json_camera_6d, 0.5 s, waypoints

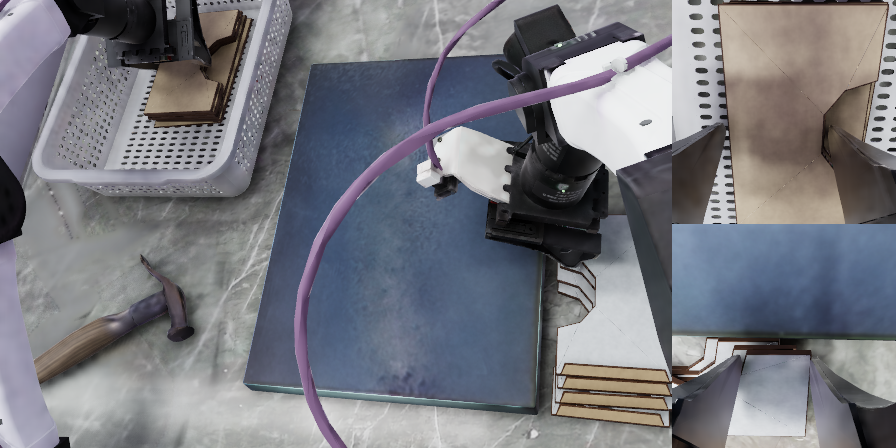R 225 8 732, 0 45 89, 17 -88 44, 50. L -211 -223 991, 34 -12 93, 94 0 -34, 76. Camera 717, -30 -45 -84
{"right": {"position": [0.225, 0.008, 0.732], "rotation": [-0.985, -0.155, 0.078, 0.173, -0.879, 0.444], "gripper": 0.050}, "left": {"position": [-0.211, -0.223, 0.991], "rotation": [-0.042, -0.993, -0.112, 0.939, -0.001, -0.345], "gripper": 0.076}}

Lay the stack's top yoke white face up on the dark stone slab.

{"right": {"position": [0.225, -0.016, 0.726], "rotation": [-0.987, -0.146, 0.072, 0.163, -0.884, 0.438], "gripper": 0.009}, "left": {"position": [-0.235, -0.243, 0.913], "rotation": [0.013, -0.992, -0.122, 0.917, 0.061, -0.393], "gripper": 0.076}}
